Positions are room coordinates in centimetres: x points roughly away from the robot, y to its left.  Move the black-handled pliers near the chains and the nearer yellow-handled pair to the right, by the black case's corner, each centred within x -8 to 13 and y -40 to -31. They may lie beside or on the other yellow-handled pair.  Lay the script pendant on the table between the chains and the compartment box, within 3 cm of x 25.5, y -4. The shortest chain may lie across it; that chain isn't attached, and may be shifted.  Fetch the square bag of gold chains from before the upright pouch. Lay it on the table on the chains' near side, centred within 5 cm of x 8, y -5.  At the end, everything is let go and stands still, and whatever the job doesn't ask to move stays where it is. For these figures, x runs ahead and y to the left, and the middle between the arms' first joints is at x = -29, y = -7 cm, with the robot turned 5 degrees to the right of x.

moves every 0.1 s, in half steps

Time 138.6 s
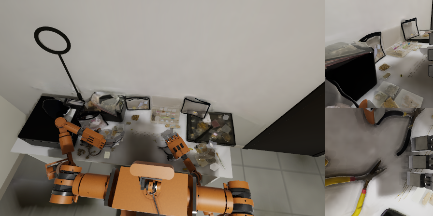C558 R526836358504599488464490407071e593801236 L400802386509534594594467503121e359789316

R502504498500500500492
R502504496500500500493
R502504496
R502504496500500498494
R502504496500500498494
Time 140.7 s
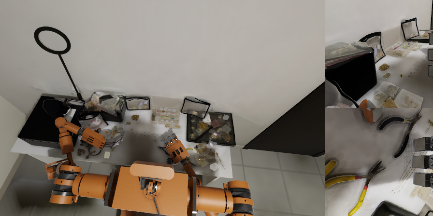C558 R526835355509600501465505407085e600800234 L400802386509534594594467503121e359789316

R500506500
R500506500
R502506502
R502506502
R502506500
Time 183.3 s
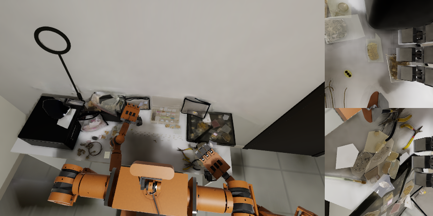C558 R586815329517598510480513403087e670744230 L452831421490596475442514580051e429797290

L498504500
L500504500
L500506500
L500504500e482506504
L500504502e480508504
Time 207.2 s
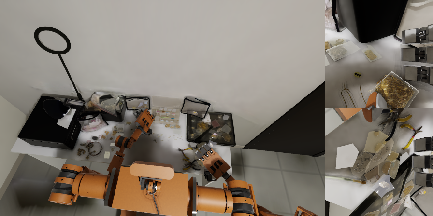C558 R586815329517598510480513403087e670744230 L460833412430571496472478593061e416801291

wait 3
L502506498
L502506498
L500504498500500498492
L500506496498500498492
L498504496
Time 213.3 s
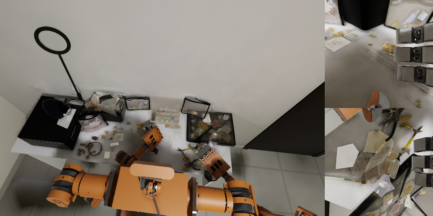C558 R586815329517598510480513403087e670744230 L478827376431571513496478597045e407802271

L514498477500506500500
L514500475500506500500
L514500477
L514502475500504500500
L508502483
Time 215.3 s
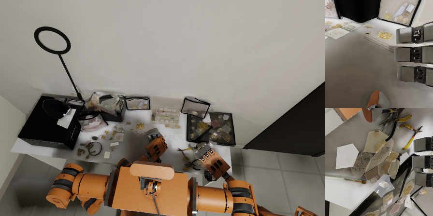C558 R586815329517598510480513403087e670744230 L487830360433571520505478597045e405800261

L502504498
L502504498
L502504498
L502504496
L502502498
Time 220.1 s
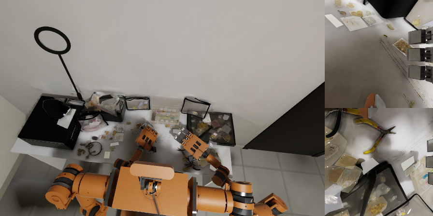C558 R556816356519598504492505400113e652783255 L476826372455589496465486593076e418794250

R469500511492496505500 L489498511499492494500
R483500510 L495500507500496496500
R483500512498498500500 L493500507500494496506
R481502516496496500500 L491498509499492494506
R478502518 L489498511499492492500
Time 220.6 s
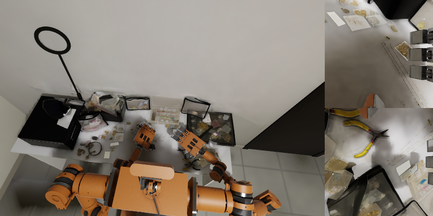C558 R550816359518598501495501400113e647788261 L473825375460591493459489590080e421792250

R478502520498496498500e473520527 L489500511499492492500
R478502518498496498500 L491498511499492494500
R476502517496496500500 L489498511499492494500
R478502518496496500500 L489500511499492492500
R485500512 L493500507500496496500
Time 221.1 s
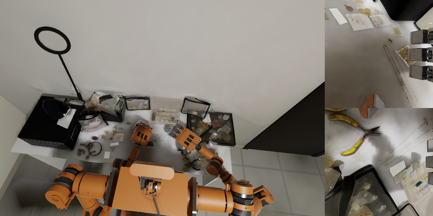C558 R545816364519598499498500400113e642792268 L471825378466594490452492587081e424791249

R485500510498498500500 L495498507500496496506
R481502516498496498500 L491498511499492494506
R478504518 L489500511499492494500
R478502518498496500500e475512527 L489500511499492492500
R478502516496496500500 L491500511499492492500
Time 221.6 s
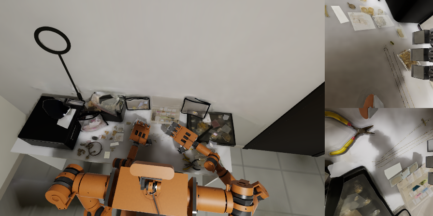C558 R540818368520598497502497400113e637794275 L468824380472595488446495584086e427790249

R478502518496496500500 L491498511499492494500
R478500518498496498500 L491498511499492494500
R485500512 L493500507500496496500
R485502512498498500500 L493502507500496496500
R481502516496498500500 L491502511499494494500
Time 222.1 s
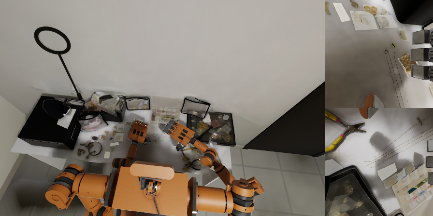C558 R536818372520598495503495400113e633795281 L466825382478596485441499581086e430789250

R480502518496496500500 L489504511497492494500
R478502518 L489502511497492494500
R478502518498496498500 L491502511499492494500
R478502518496496498500 L491504511499492494500
R480502518 L489502511499494494500
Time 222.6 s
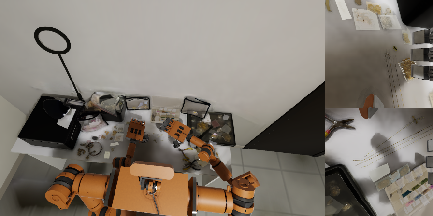C558 R530818377521598493506492401113e628794290 L463825385484597483435503576086e434788251

R485500512498498500500 L493502507
R485500512498496500500 L495504507500496496500
R479502516498496498500 L493504509500494496500
R478502516498496498500 L491504509500494496500
R478502516498496500500 L491504509500496496500
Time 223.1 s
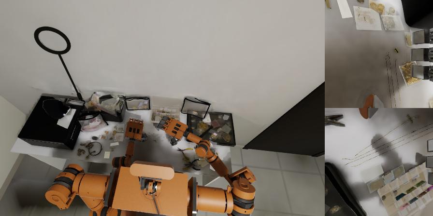C558 R525819381522597492509489401113e624793296 L461827387488598482432506573086e435787252

R478502518496496500500 L491506509500496496500
R478502518 L493506509500494496500
R478500518498496498500 L493506509499494494500
R485500512 L495502507
R485500512498498500500 L496502504
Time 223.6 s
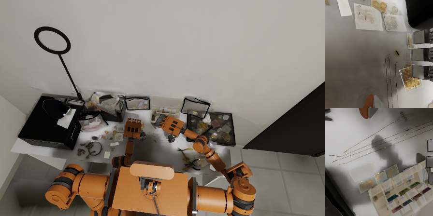C558 R520819386522597490512487402113e620791303 L459828389493598481430508571086e436787253

R481502516496496500500 L496502504
R478502516 L496502504500498498500
R478502516498496500500 L496502502
R476502518496496498500 L496504502500498498500
R476500518 L498502504
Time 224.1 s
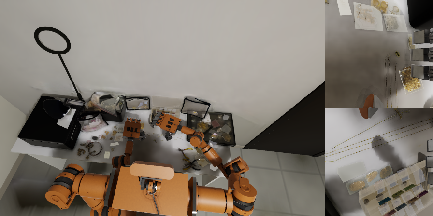C558 R515820390524596488515484402113e616789310 L459829390494598481429509570086e436788254

R479500516498496500500 L498502504500498498500
R485500510 L498502502
R485500510
R485502512498498500500
R485502512
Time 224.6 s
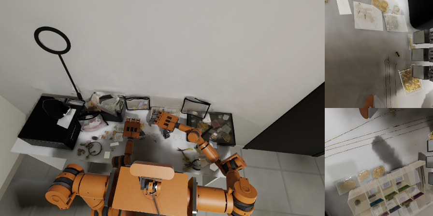C558 R511821394523596487517482403113e612786315 L458829390495598481429510570086e437788254

R485500512498498498500
R487502509498496498500
R489500509
R489500507e478500504
R491500507498498500500e476502502
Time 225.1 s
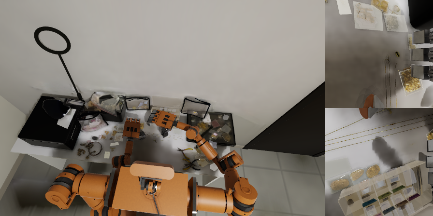C558 R508821397525596486519481404113e608785318 L458829391495598481429510570086e437788254

R490502503
R492502505
R492500505
R492500505
R496500502
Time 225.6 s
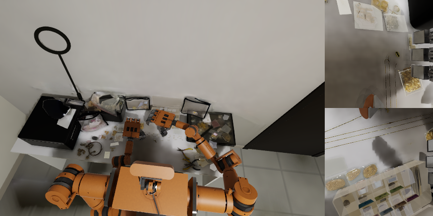C558 R506821398525596485519480404113e604784319 L458829391495598481429510570086e437788254

R496500502498498500500
R496500502e482502500
R494500503e480504498
R496502502
R496500502
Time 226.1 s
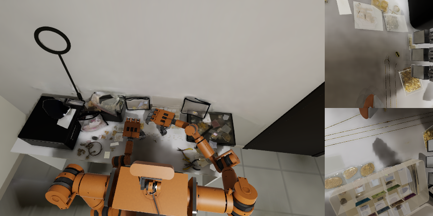C558 R505821399524596485520480404113e602784319 L458829391495598481429510570086e437788254

R496500502
R496500502
R496500502498498498500
R496500502
R494500503e482504498
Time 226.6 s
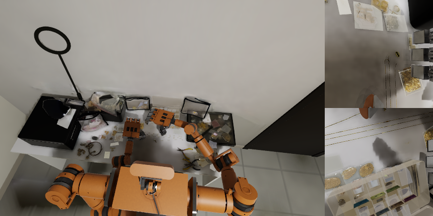C558 R504821400526595484521479405113e600783320 L458829391495598481429510570086e437788254

R496500502e481506494
R496500502
R496502502
hold
hold
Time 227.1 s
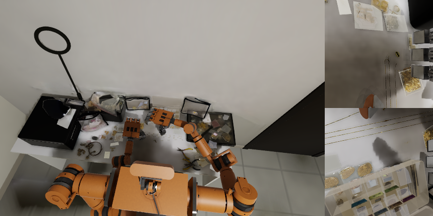C558 R503822400526595484521479405113e598784320 L458829391495598481429510570086e437788255

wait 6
L500502502
L500502504
L500502504
L500502504
L500502504
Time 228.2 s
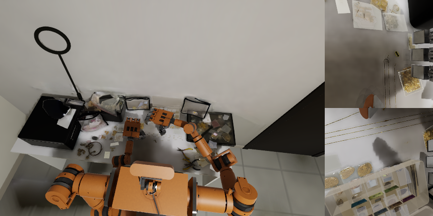C558 R503822400526595484521479405113e598784320 L458829391495598481429510569086e437788255

L500504504
L500504504
L500502504500500502500
L500502504
L500502504
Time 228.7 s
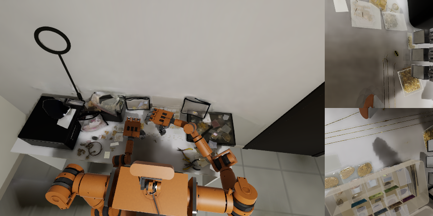C558 R503822400526595484521479405113e598784320 L459830392495598481429510570086e437788256

L503502506
L500502504
L500504502
L500504500
L500504500
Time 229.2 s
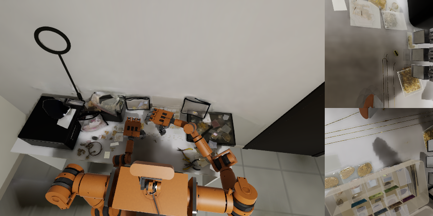C558 R503822400526595484521479405113e598784320 L459831393495598481429510570086e437789257

L500504500
L500506500
L500506500
L500506500
L500504500
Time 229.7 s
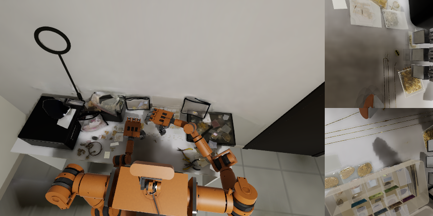C558 R503822400526595484521479405113e598784320 L459832393495598481429510569086e437789257

L500504500
L500506500
L500506500
L500504500
L500500500
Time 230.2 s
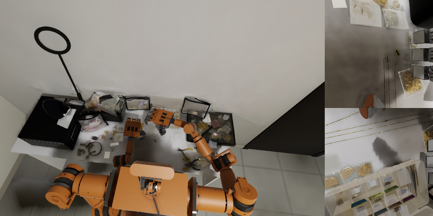C558 R503822400526595484521479405113e598784320 L459832393495598481429510569086e437789257

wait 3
L498502500
L496504500
L490502501
L488500501
L490500501
L490500501
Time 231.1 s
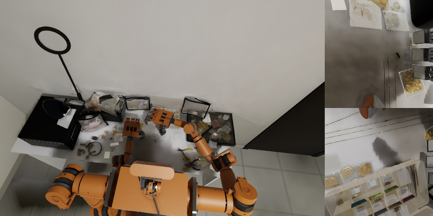C558 R503822400526595484521479405113e598784320 L457833393496598481429510569086e435790257

L488502503
L488502503
L492500501
L494500501
L494500501
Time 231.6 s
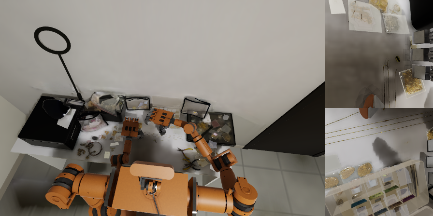C558 R503822400526595484521479405113e598784320 L455833394496598481429510569086e433791258

L494500501
L496496500
L498490500
L498486500
L498480500
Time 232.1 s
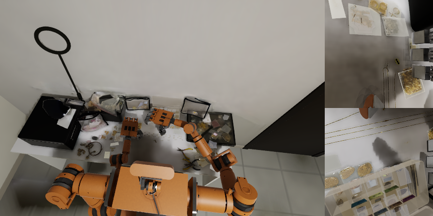C558 R503822400526595484521479405113e598784320 L453831394495598481428510569086e433791258

L500488500
hold
hold
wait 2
L500498500e498500500
L502494502502502500500e496502500
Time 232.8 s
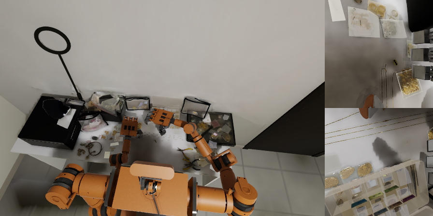C558 R503822400526595484521479405113e598784320 L453830394495598481429510569086e433791258

L506490503504502500500e494502501
L513482507508502497500e494502499
L513478507508502497500e490504499
L511476507508502497500e488506501
L507474507510502497500e484508502
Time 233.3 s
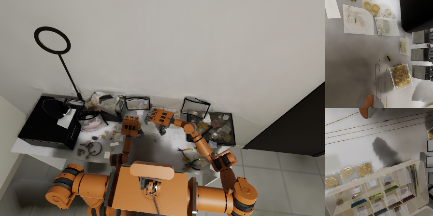C558 R503822400526595484521479405113e598784320 L456825395496599487430507571086e431792257

L505474508510502497500e480510502
L501478506508500497500e478510502
L498482504506498495500e476510502
L496488500503496492500e474512505
L494494499501494490500e476510502
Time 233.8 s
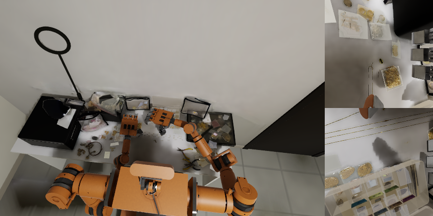C558 R503822400526595484521479405113e598784320 L454820396497600493429503570086e426794258

L490500499499494492500e482508502
L488508497497494494500e482508502
L483516494496494496500e482506502
L483522490492494497500e482506502
L485526489492496497500e484506502
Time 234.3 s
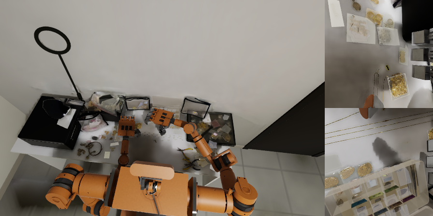C558 R503822400526595484521479405113e598784320 L450824395500599488425508566086e422796258

L491526489491496495500e486504501
L489526489492496499500e488504501
L493522491492498499500e490504501
L493516493494500499500e492502501
L498508496e496502500
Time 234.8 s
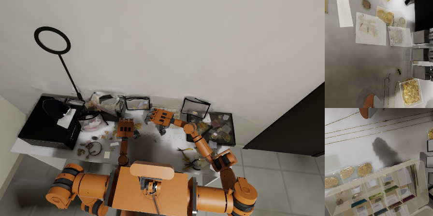C558 R503822400526595484521479405113e598784320 L448830392501598482424513564086e419797259

Le498500500
hold
hold
hold
hold
R492504501 L500500500
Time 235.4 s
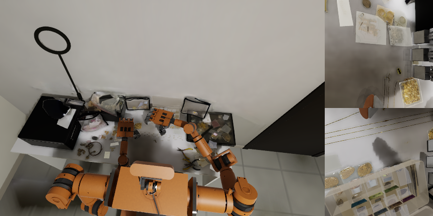C558 R503822400526595484521479405113e597784320 L448830392502598482424513564086e419797259

R486508503 L498502500
R490504501
R490504501 L498502500
R486508503 Le477508510
R486508503 Le473510513
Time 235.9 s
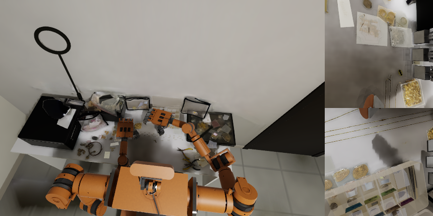C558 R500824401526595484521478405113e595783320 L447831392502598482424513564086e417798259

R488506503 L498502500
R488506501e478502496 L498502500
R490506501e477504494 L498504500
R494502501
R496504500 Le477508512
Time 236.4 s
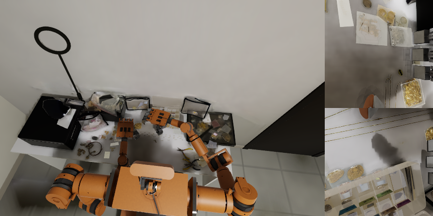C558 R498825402526595485521479404113e591783320 L447831392502598482424513564086e415798260

R494506503 Le475508515
R494506501
R494504501
R494506501
R496506500
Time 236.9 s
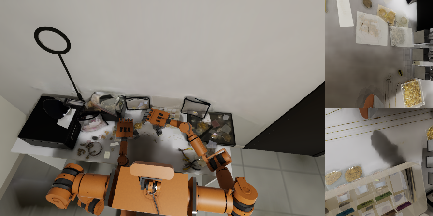C558 R497826402526595484521479405113e589783320 L447831392502598482424513564086e412799261

R496504500 Le481506512
R496502500 Le481506512
R496502500
R498504502
R496504500
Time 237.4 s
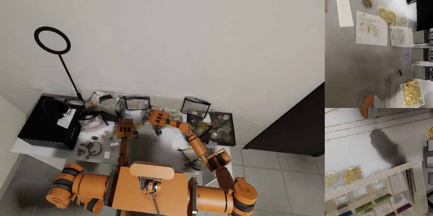C558 R496828402526595484521479405113e588783320 L447831392502598482424513564086e410800262

R496502500
R496502500
R498504500 Le487504509
R498504500 Le487504509
R496504500e487502495
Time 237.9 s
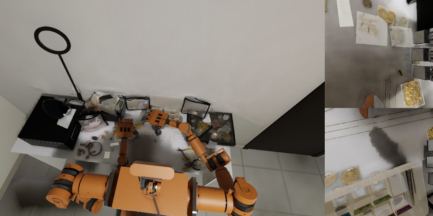C558 R495828402526595484521479405113e588783320 L447831392502598482424513564086e408800263

R496504500e487502495
hold
hold
hold
hold
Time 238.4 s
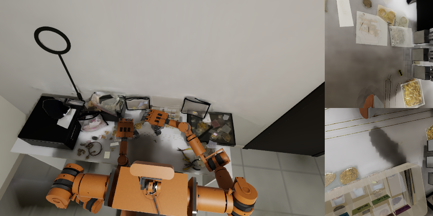C558 R495828402526595484521479404113e586783320 L447831392502598482424513564086e408800263

hold
L500504500
L500506500
L500504500
L500504500
L500504500
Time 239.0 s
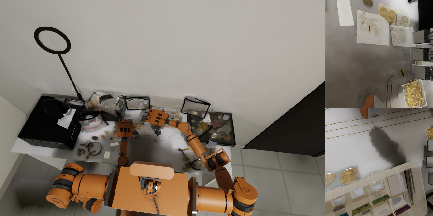C558 R495828402526595484521479404113e586783320 L447832392502598482424513564086e407800263

L500504500
L500504500
L500504500
L500504500
L500506500
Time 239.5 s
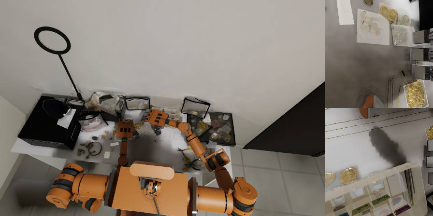C558 R495828402526595484521479404113e586783320 L447833392501598482424513564086e406801264

L500500500
L500500500
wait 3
R500504500
R500506500
R498504500
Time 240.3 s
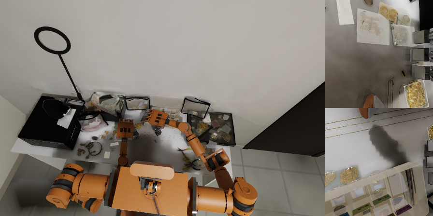C558 R495829403526595485521479404113e586783320 L447834392501598482424513564086e406801264

R498504500
R498504500
hold
R500502500
R500504500
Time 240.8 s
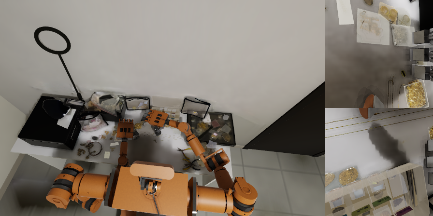C558 R495830403526595485521479404113e586783320 L447834392501598482424513564086e406801264

R500504500
R500504500
R500504500
R500504500
R500504500
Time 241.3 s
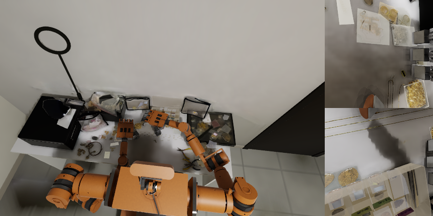C558 R495831403526595485521479404113e585783320 L447834392501598482424513564086e406801264

R500506500
R500504500
R500500500
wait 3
R498502500
R496504500
R494502499
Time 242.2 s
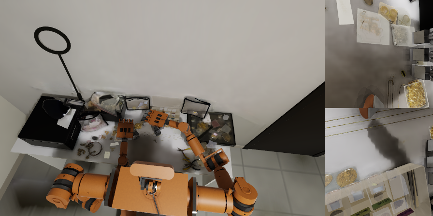C558 R494832403525595485521479404112e585783320 L447834392501598482424513564086e406801264

R494500499
R494500499
R496500500
R496500500
R496500500
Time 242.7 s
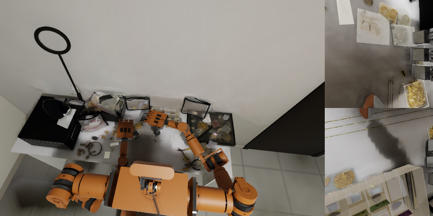C558 R493832403525595484521479404112e584783320 L447834392501598482424513564086e406801264

R496502498
R494502499
R494500501
R496500500
R496500498
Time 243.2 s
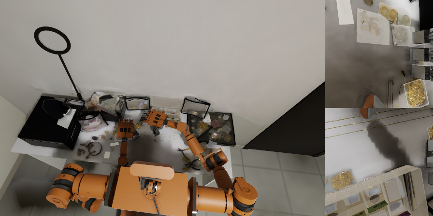C558 R492832403525595484521479404112e583782320 L447834392501598482424513564086e406801264

R494500499
R494500501
R496500500
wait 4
R498500498
R496500498
